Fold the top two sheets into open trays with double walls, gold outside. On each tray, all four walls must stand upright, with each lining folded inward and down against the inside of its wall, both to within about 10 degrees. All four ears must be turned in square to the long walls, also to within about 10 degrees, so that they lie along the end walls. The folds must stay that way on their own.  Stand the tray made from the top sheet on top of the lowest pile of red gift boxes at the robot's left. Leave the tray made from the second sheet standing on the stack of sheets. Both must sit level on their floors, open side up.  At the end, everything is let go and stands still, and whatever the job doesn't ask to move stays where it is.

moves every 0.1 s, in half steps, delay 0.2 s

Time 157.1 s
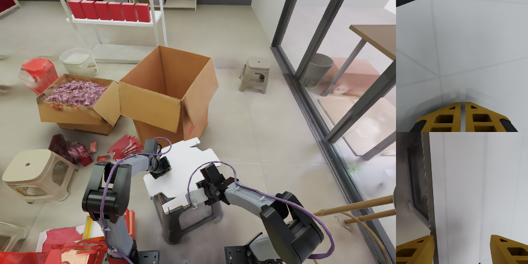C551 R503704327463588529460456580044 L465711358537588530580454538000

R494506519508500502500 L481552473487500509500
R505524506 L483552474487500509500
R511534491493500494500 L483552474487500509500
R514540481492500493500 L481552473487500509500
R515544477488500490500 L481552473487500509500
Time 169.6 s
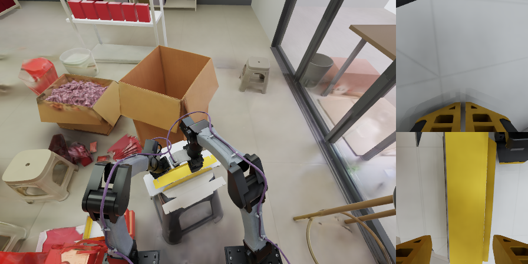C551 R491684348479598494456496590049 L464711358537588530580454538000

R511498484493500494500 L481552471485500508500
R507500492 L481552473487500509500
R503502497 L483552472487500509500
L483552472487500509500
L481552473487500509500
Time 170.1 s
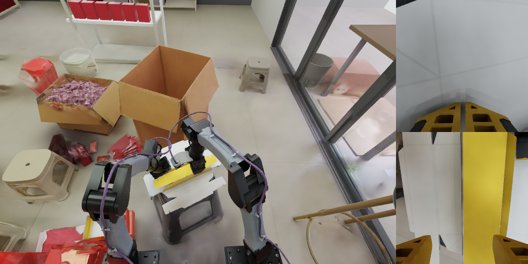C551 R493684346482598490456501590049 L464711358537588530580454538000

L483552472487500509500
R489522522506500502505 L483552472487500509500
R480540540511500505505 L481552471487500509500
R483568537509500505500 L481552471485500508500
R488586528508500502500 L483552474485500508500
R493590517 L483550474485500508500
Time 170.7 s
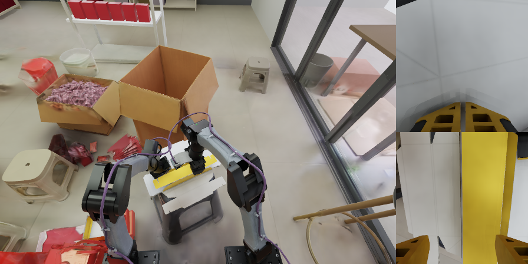C551 R492687348482598490456501590053 L464711358537588531580454538000

R495586517506500502500 L483552472485500508500
R494578515508500502487 L481552473485500508500
R494574513508500502487 L483550474485500508500
R497562510506500502493 L483552472485500508500
R501554502502500501489 L483552472485500508500
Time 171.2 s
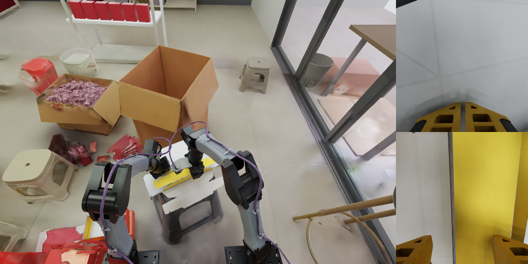C551 R492701347482598490456501590041 L464711358537588531580454538000

R502546499502500501489 L483552472485500508500
R503540497502500501494 L483550474485500508500
R504528493501500498486 L483552472485500508500
R503516497502500501486 L483552472485500508500
R503504497504500501477 L483552474485500508500
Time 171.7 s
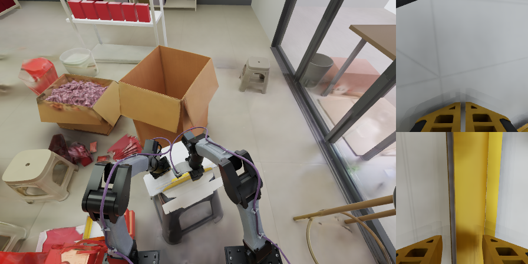C551 R493706347482598490456501590024 L464711358537588531580454538000

R504498495504500501483 L483552472485500508500
R502502499502500501500 L483552472485500508500
R502506499501500498500 L483550474485500508500
R502506499 L483550472485500508500
R502506499 L483552472485500508500
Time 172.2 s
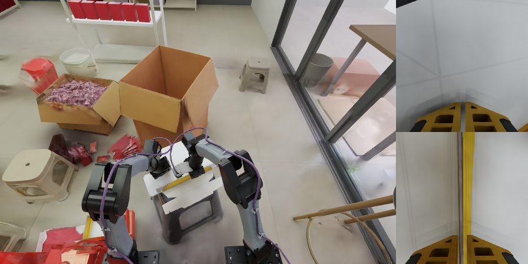C551 R493707347482598490456501590003 L464711358537588531580454538000

R502506499 L483552474485500508500
R502506499 L483552472485500508500
R502506499 L483552472485500508500
R502506499 L483552472485500508500
R502506499 L483552474485500508500
R504506499 L483552474485500508500
R504506499 L483550472485500508500
R502504501 L493526473480500511500
R500502500 L502500471473500513500
R501502496 L501472469471500514500
R504502495498500499497 L501444477478500510500
R504500493 L498428491489500507500
R505502491496500499497 L496432499
R504494493 L498438512506500502500
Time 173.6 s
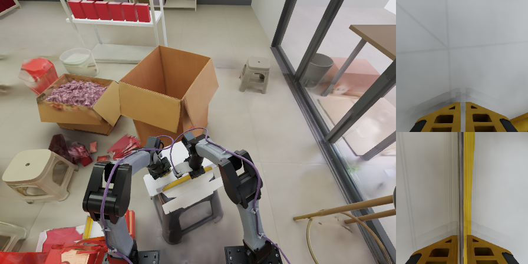C551 R493707347482598490456501590003 L464706352531593517582464544000

R504488495 L500450521508502500500
R504484495 L500456527511502499500
R503482497 L500456534513502498500
R503478497499500498497 L500458534515500498500
R503476497 L499460533515500498500
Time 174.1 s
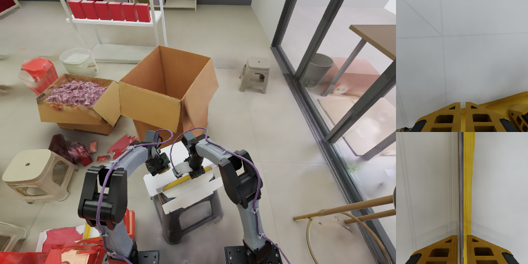C551 R493707347482598490456501590003 L464698352531594517582465544000

R503474497 L499462533515502498500
R502472499 L498462535515502498500
R502470499 L500462535516502496500
R502468499 L500464534516502496500
R501468498 L501468532515502498500
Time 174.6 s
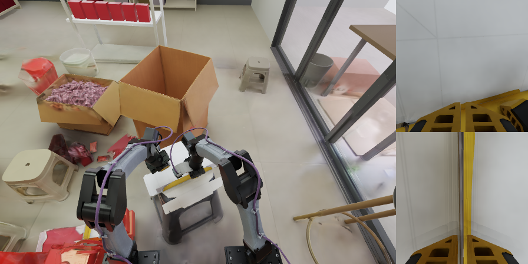C551 R493707347482598490456501590003 L464695353531593519582464544000

R501468498 L499472531513502498500
R500468500 L500474529513502498500
R500472500 L500476529513502498500
R500474500 L500478529513502498500
R500480500 L500478529513502498500
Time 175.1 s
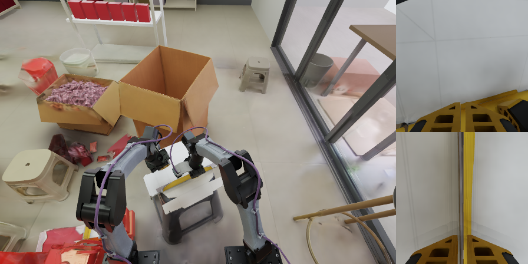C551 R493705347483598489456502590003 L464694354531593519582463544000

R500486500 L499480525513502498500
R500490500 L500486521511502499500
R500492500 L502492515509502498500
R500492500 L502494513507502498500
R500492500 L503496511
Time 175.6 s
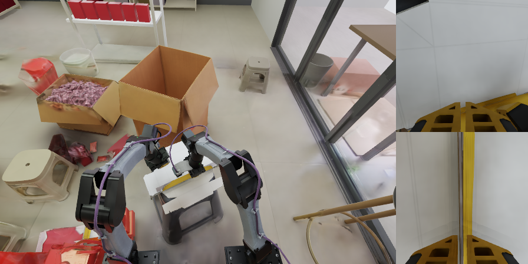C551 R493704347483598489456503590003 L464691356531592522582462542000

R499494502 L502498507
R499492502 L503500503
R499494502 L502500501
R500494500
R499494502
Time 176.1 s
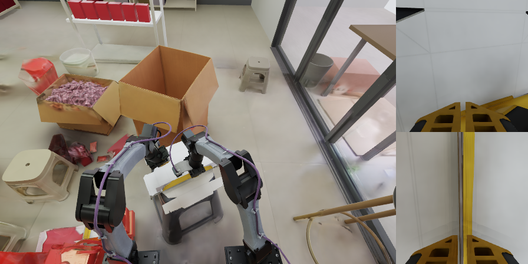C551 R493703346483598489456503590003 L464691357532592524582461541000

R499496502
hold
hold
hold
R492500500504552499498 L483490487497506497500
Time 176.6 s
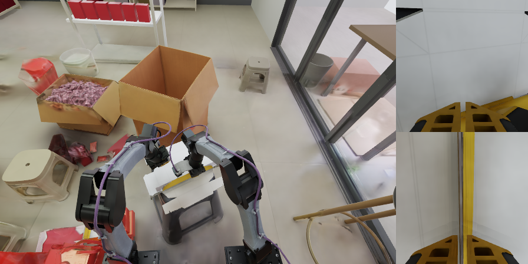C551 R493703346483598489456502590003 L464691357532591524582460541000

R485498500509602498498 L468476476495512494500
R482502499508626500498 L448468472499514498500
R483506509509632498498 L442462472502516501500
R481516521508626500498 L442482458506532508500
R471518519510618503498 L442502443507548512500
R458524523509612505498 L442512437508554515500
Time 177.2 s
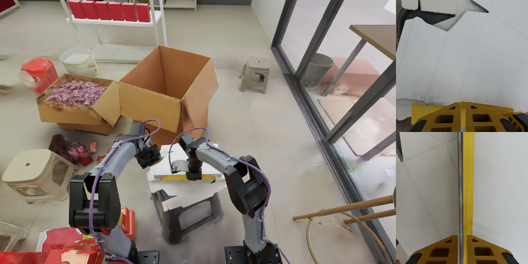C551 R493701343486599500516502599003 L453685356535590527584458534000

R455530532510610503498 L442520428506556516500
R462528537510608501498 L443518431506548514500
R468530538509608498498 L444514437505542512500
R471534541507606498498 L467514450498524506500
R478538539506606495498 L490518464492508500500
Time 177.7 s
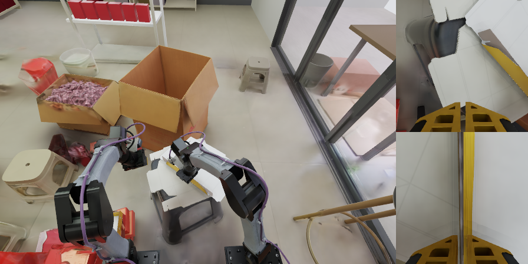C551 R488701344492599511573498568003 L439684349532590529593465506000

R488540540504604493498 L509522469487502496500
R495540538503604490498 L515522471485502494500
R504540549502598492498 L515520471487502494500
R511538562504592495498 L514520473487502494500
R510550545502554494498 L515520471487502496500
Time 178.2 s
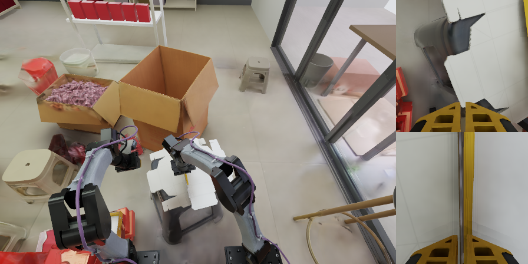C551 R484701352502598517599496511003 L435683348531590530594466503000

R509564526501520496498 L517520472487502496500
R500544506499500498498 L507512483490500499500
R485522502501492502498 L498498499495498503500
R481516507503494505498 L496494505
R483516507503494505498 L496494507
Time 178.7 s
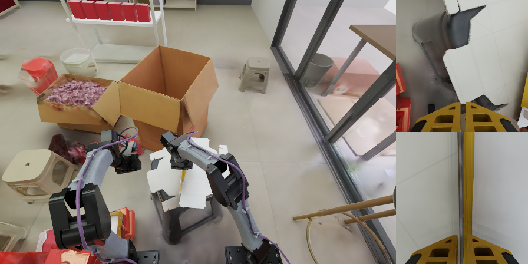C551 R484702356505598518599497490003 L436685346532591527594465504000

R487516509503494505498 L495494509
R487518509503494505498 L495494509
R485516508503494505498 L495496509
R485516508503494505498 L496500507
R488518507501494502498 L497502503
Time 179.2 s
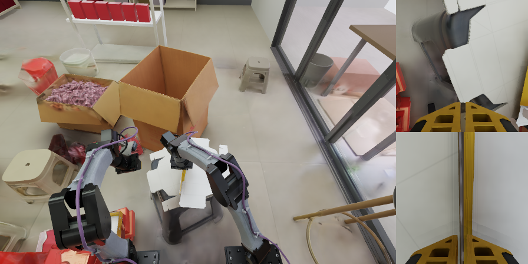C551 R484702356505598518599497491003 L436684347532591528594466504000

R490516505 L498506501
R493516502 L498506499
R496516499 L498506499
R499516498 L500506500
R501514496 L500506500
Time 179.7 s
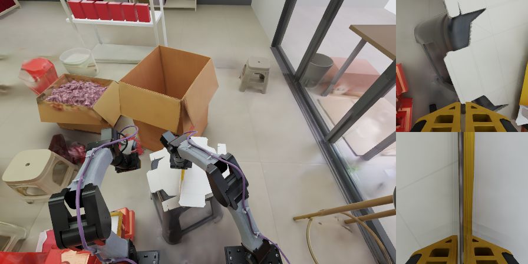C551 R482703358502598520600499493003 L435683347530591528594467504000

R501514498 L500504500
R501512496
R501508498
hold
hold
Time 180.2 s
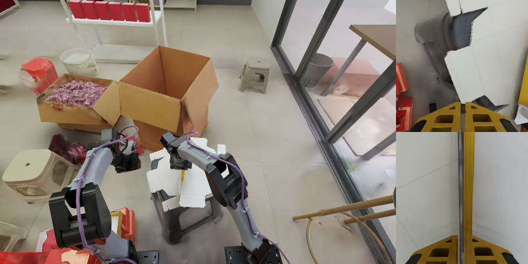C551 R482704357503598519600498493003 L435684347531591527594467505000

hold
R501500496498502499540
R504500493499502498540
R506462493498502499527
R506422493500502500500
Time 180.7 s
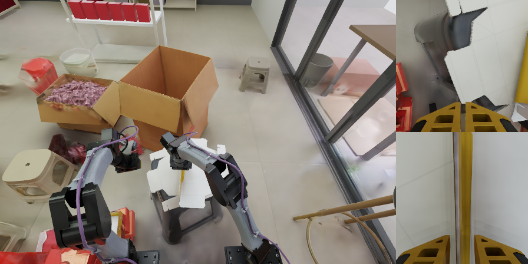C551 R482705357503598518600498493042 L435684347531591527594467505000

R509394490
R510376486
R497380491502496507500
R482382499506492516500
R517406513508484538500 L490500505501492504500
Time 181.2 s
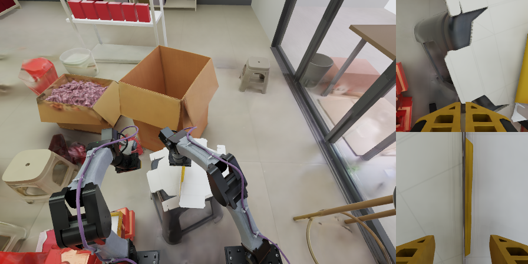C551 R482695358503598518600498493043 L435684347531591527594467505000

R560432522507476554500 L481500509502486509500
R611456521504478557500 L534506504506484521500
R630462541508484557500 L591512496509484532500
R620466540509484555500 L638516485510492536500
R608472528509480555500 L644508480512492537500
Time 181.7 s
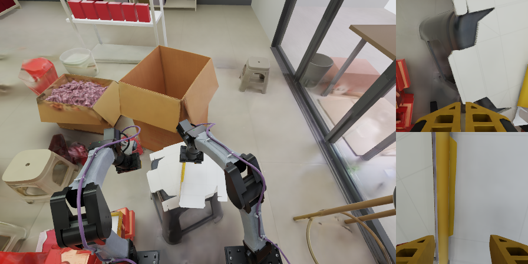C551 R499690359481597513598519497043 L441687346523594525596474508000

R609492514499482554500 L628510490512488537500
R612508502492484554500 L624522491508488538500
R616492524501488552500 L639524496509494534500
R617490541507490552500 L652522501510500528500
R593522530510494551500 L610542502512502514500
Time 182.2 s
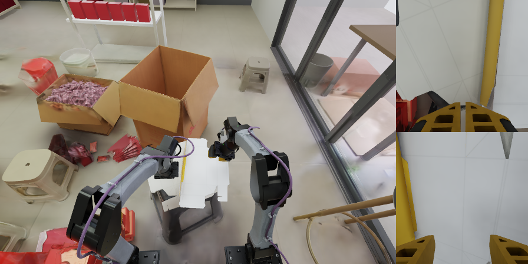C551 R528693365454588510589546496043 L478691340505597524600496497000

R571548519514498550500 L563566504512502502500
R534562500509500538500 L507584504508496500500
R511566499506502529500 L485590508508494502500
R486546498504500516500 L480560511506494502500
R479528500502500507500 L476526516506492500500
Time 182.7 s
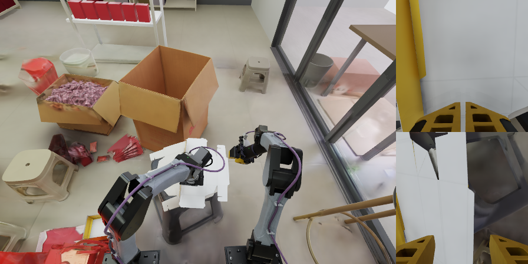C551 R545707368437576511576564493043 L494703336502597524599501490000

R483510501 L482504520509492498500
R487502502 L483504516506494500500
R492498500 L486504511506496500500
R494498498 L487504509506496500500
R495498496 L487504509506496500500
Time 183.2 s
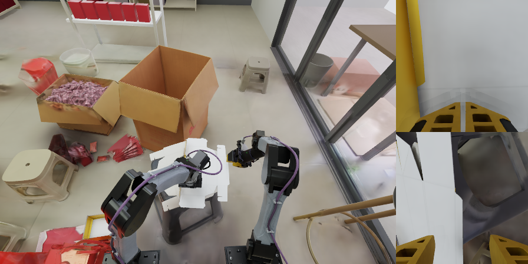C551 R543710368436576512576565495043 L493706337502597524600500492000

R495498496 L486504506506496502500
R494498498 L486502504504496501500
R494496498 L492498506
R496496501 L496494505
R496496499 L499494504
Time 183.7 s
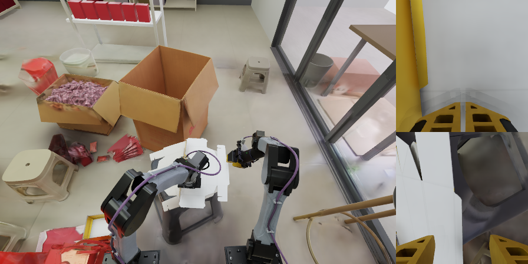C551 R543711368435575512575566493043 L491707338501597525600501493000

R498496501 L499494502
L500494500
L500494500
L500494500
L500494500
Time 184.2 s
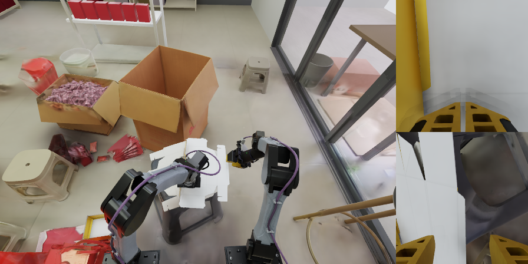C551 R542710368434574512574567493043 L491707338501596526600501493000

L500496500
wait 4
R500500500 L503510503501506498500
R499502498 L507522506502510494500
R499502504 L508536507502510494500
R502502509501502498500 L512548508502508492500
R487486515507506498500 L516552496502506494500
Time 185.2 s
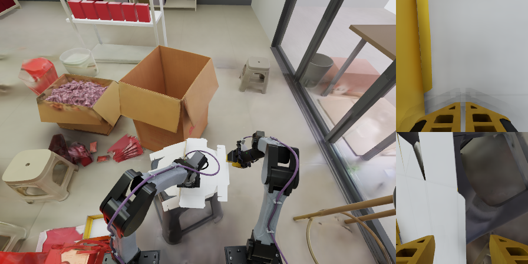C551 R542710368434574512574567493043 L490708339501596527600500493000

R470472522512510495500 L513560483499506496500
R460474515510506495500 L506546466499508496500
R459468511508502494500 L499530456501506496500
R480458513508500494500 L495532453496506499500
R496456507506500493500 L497534455488506505500
